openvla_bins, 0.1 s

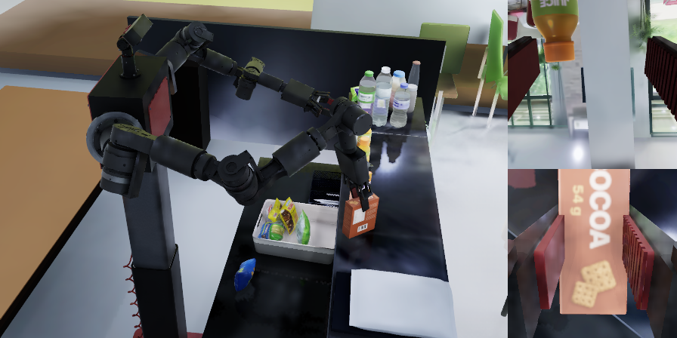R 314 100 1616, 27 70 66, 48 49 -72, 29. L 313 -203 1966, 91 40 -12, 36 -58 73, 63. Camera 1513, 0 -83 -56

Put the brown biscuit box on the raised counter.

128 128 128 128 128 128 152 128 128 128 128 128 128 192
